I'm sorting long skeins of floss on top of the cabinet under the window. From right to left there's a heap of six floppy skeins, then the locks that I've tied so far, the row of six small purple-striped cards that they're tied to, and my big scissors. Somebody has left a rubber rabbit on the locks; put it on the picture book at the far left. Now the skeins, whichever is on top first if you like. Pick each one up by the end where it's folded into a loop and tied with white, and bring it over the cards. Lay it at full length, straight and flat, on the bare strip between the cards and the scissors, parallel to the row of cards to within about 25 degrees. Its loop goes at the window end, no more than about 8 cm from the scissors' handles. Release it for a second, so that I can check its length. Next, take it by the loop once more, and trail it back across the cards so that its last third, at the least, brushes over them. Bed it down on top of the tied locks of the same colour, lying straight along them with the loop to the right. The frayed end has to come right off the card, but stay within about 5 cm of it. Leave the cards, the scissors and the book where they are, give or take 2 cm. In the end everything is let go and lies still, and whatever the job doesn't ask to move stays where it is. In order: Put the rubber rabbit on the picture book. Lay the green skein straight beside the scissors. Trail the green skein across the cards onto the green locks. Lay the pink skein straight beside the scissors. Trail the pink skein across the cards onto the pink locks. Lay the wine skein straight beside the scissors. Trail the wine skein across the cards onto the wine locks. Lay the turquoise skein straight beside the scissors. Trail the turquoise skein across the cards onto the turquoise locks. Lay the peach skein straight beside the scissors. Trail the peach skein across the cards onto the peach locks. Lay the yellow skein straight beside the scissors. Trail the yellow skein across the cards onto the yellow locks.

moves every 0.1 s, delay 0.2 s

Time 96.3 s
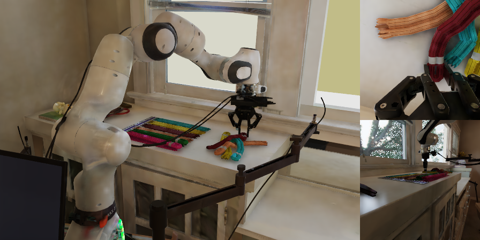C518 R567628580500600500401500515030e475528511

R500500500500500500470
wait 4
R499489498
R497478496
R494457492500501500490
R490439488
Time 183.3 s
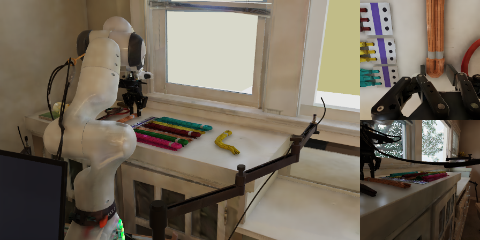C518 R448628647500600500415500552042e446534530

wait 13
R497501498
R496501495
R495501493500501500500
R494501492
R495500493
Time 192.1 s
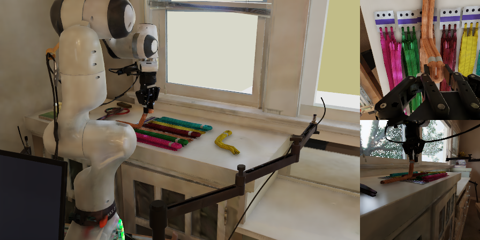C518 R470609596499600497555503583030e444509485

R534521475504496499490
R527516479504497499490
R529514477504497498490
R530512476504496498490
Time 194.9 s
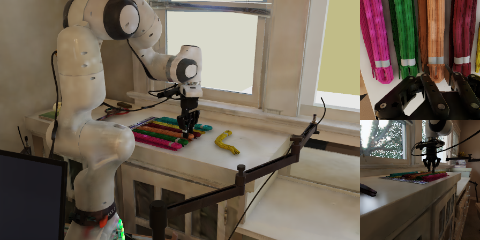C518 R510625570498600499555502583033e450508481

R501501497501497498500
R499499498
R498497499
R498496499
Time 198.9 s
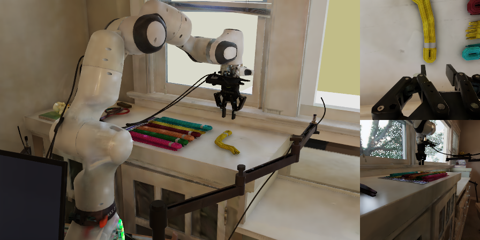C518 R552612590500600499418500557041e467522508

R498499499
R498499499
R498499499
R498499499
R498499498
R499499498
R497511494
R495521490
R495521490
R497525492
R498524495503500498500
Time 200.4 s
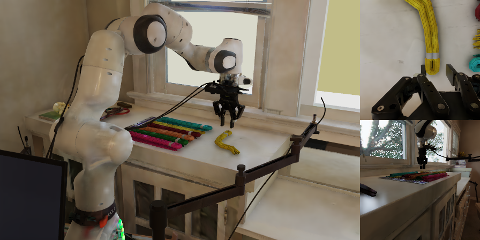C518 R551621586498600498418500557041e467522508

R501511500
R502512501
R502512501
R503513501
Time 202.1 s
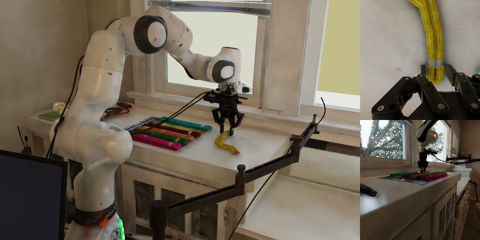C518 R550628586500600500418500557041e468522508

R500500500500500500460
R500500500500500500460
R500500500500500500462
R500500500500500500470
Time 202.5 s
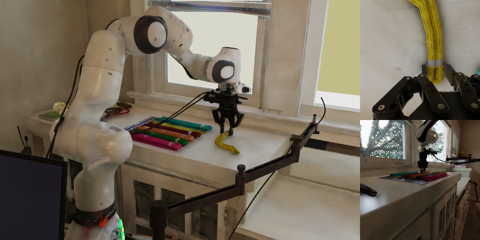C518 R550628586500600500418500557030e468522508

R500500500500500500470
R500500500500500500470
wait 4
R498488498
R496477497
R492456493
R487436489
R479419483
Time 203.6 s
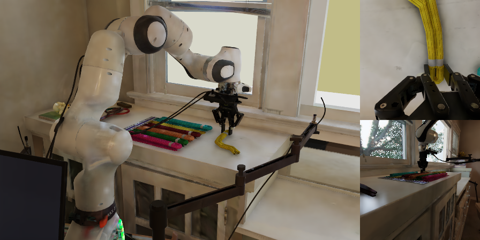C518 R551627586501600501418500557030e467521507

R475410478497499501490
R471409474497499500490
R469411472496499500490
R468415471496500500490
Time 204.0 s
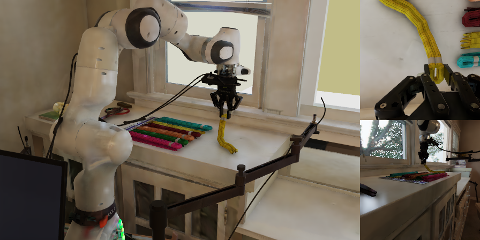C518 R547606584500600503417498555030e463516499

R468417471496500500490
R471422473496500499490
R473426474496500499490
R478440477496501499490
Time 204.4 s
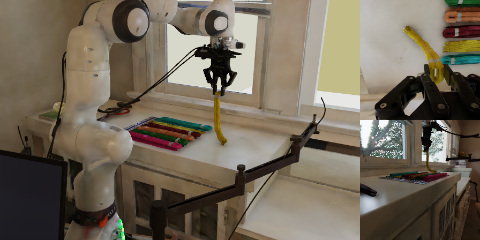C518 R538578578499600503415498552030e456511488

R483453480496501499490
R490472485496502499490
R495486489495503500490
R497494491495503500490
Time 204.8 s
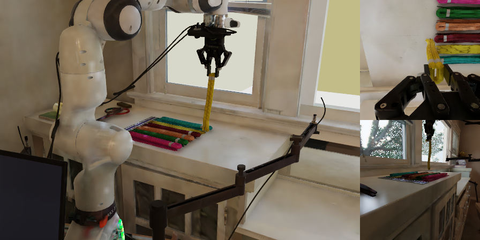C518 R532563574500600504414497550030e452509483

R498496492495503500490
R499496493495503499490
R499496493495503499490
R500496495496503499490
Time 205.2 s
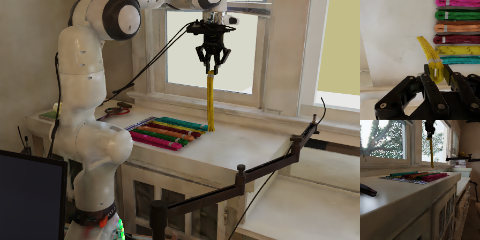C518 R532562573499600503414498550030e452509482

R500497498
R501499499
R502500500
R502501500
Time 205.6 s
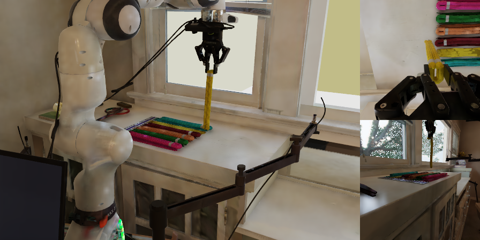C518 R531561571500600500415500553030e452509483

hold
hold
hold
hold
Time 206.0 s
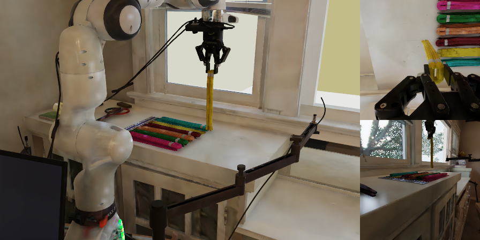C518 R532561571500600499415501553030e452509483

hold
hold
hold
hold
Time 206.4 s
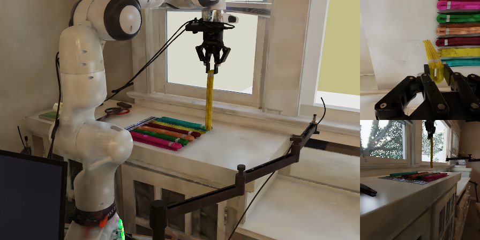C518 R531561571500600499415501553030e452509483

hold
hold
hold
hold
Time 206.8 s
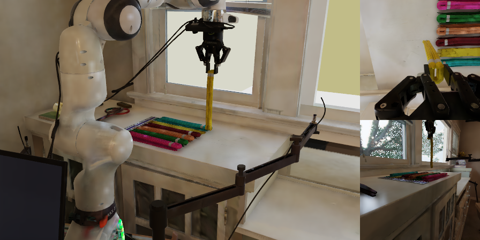C518 R531561571500600499415501553030e452509483

hold
hold
hold
hold
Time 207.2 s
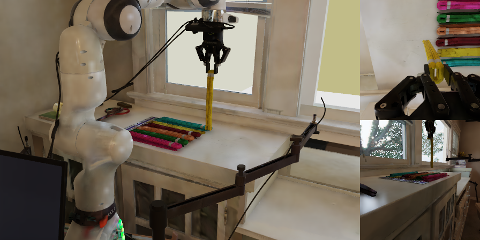C518 R531561571500600499415501553030e452509483

hold
hold
hold
hold
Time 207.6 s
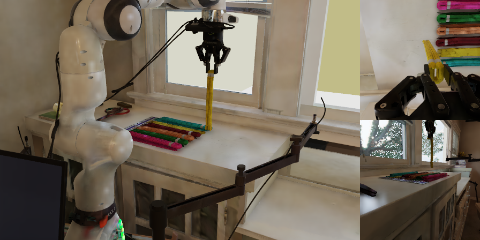C518 R531561571500600499415501553030e452509483

hold
R488500504
R477501509
R456502517
R438503523
R423504527
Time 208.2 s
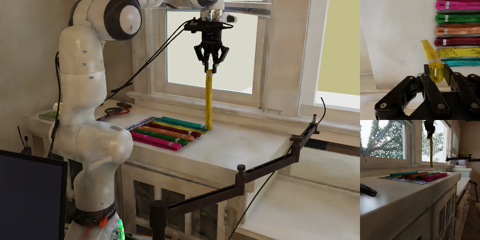C518 R529561573500600499415500552030e452509483

R417505528
R416506528
R417507527
R419507528
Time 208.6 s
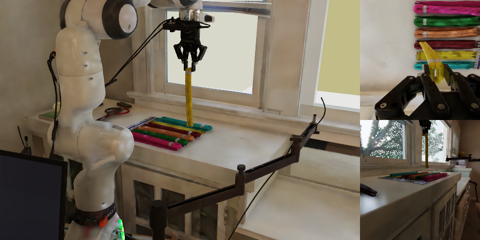C518 R507561583499600499414500551030e448508481

R421507529
R421508529502502499490
R420508528502503500490
R418508524502503500490
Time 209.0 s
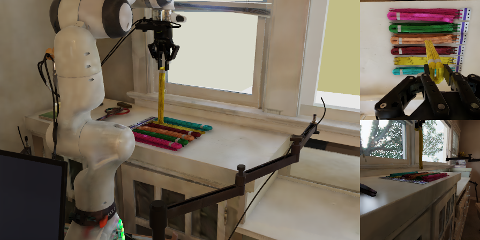C518 R482562592500600498414501550030e444508480

R417508521503503500490
R416508513503503500490
R415509506503503501490
R416508493502503501490
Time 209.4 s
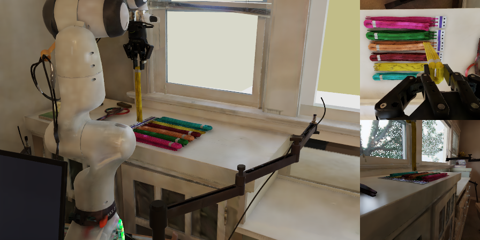C518 R456563598501600498413502550030e441508481

R418508483502503501490
R425515484503503501490
R431524488503503501490
R460536504503504501490
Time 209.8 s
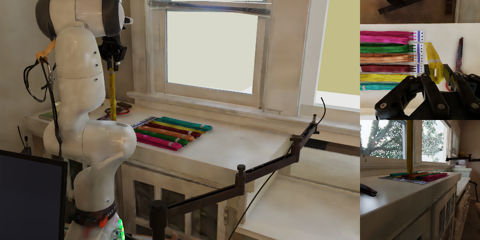C518 R430564597500600497413502550030e437508480

R486544519502504501490
R509549532502504501490
R521550541501503501490
R527554548
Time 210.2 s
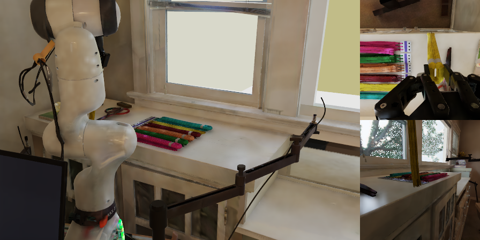C518 R417572596500600499413501550030e436508479

R530556553
R531557555
R530556557
R530554559
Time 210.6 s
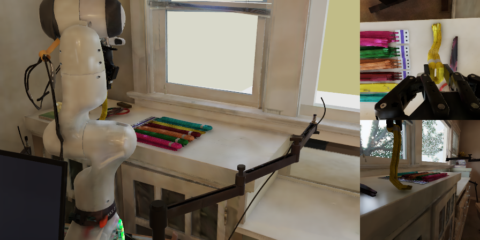C518 R425587607500600499415500552030e437509489

R529553560
R529554560
R529554561
R529554560
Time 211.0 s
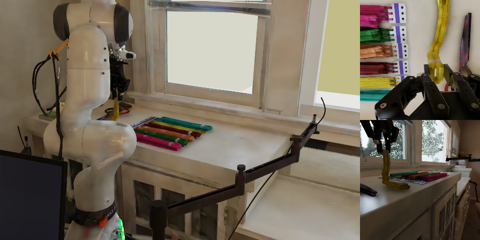C518 R433602621500600499415501552030e441514503

R529554560
R525548554
R522540549
R517529540
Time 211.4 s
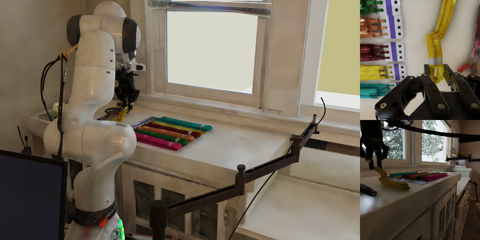C518 R443619636500600498415501552030e444524519

R514520534
R510512524
R507507517
R505505511501500500514
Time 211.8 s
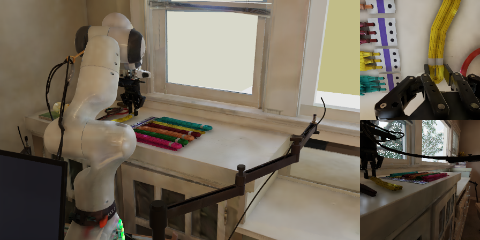C518 R446626644500600498415501552030e446531527

R504504508501500500512
R504504506501500500512
R504504505501500500506
R503504505
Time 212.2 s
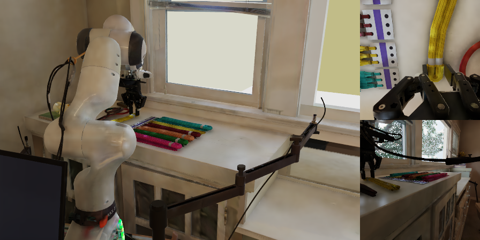C518 R447626646500600499415500552039e447533529

R502504504
R501503503
R499501503
R498500502
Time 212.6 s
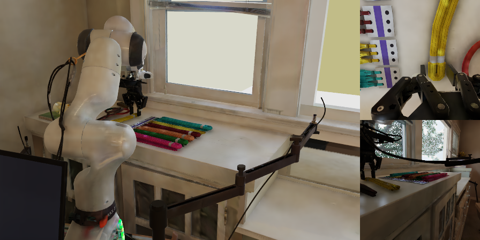C518 R448627646500600499415501552042e447533529

R498499501
hold
hold
hold
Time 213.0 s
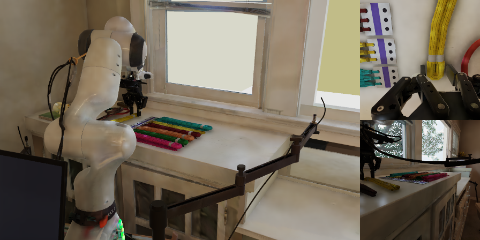C518 R448628647500600500415500552042e447534530

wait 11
R498501497500502500500
R496502495499503500500
R496502495499503500500
R497502495
R498501496
R498500496
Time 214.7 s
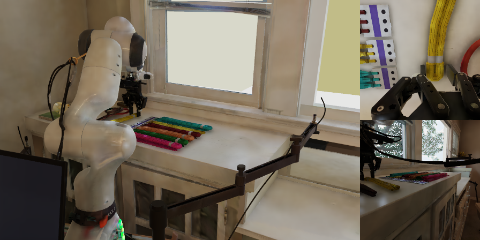C518 R447628647500600500415500553042e447534530

R498500497500502500460
R498500497500502500460
R498500497500501500460
R499499497500501500469
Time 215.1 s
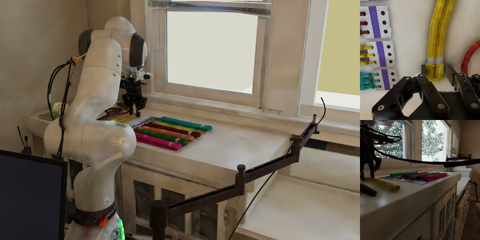C518 R447628647500600500415500553035e447534530

R499499497500501500469
R499499498500500500469
R499499498
hold
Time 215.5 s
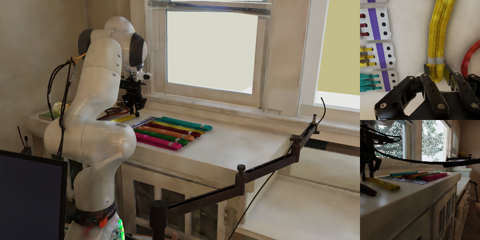C518 R447628646500600500416500554030e447533529

hold
hold
R500488501500501500490
R500477501
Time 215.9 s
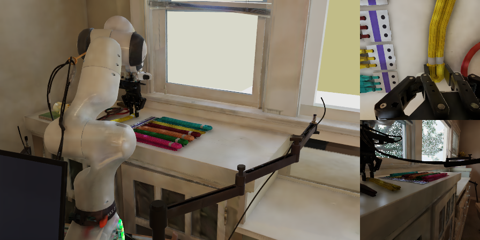C518 R447628646500600500416500554030e447533529

R500459499500513500490
R499445497499525500490
R497439494498536501490
R496439493498543501490
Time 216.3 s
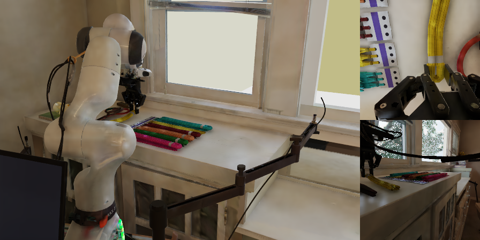C518 R447622646500600502420499559030e447531527

R495443493498547501490
R495446493497548501490
R495448494497549502490
R496449495497549502490
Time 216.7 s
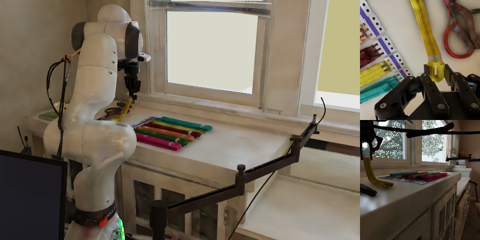C518 R446604645501600503452498588030e444527523

R496449495497550502490
R495449495497550502490
R495451496498547502490
R494454496498544502490
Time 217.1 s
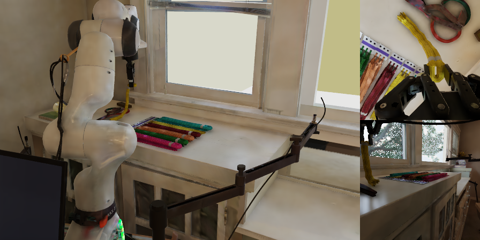C518 R445588643501600502501498600030e443525521

R495464497498535501490
R495472498497528501490
R496484500497518502490
R497494502497510502490
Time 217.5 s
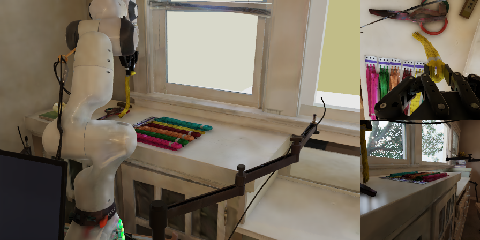C518 R444575641501600503542497591030e441525521

R498501504497504502490
R498505504497502501490
R497505504497501501490
R497504504497501501490
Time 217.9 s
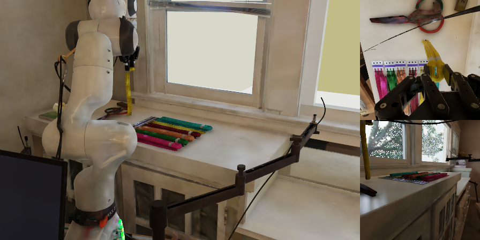C518 R444571640501600502552497585030e441526521

R497501505
R498496506
R499492506
R500490503
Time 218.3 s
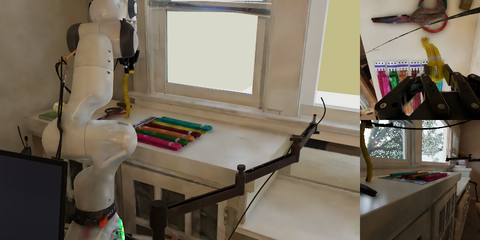C518 R444574640501600498553501585030e441527524

R500491501
R501495500
hold
R501502499
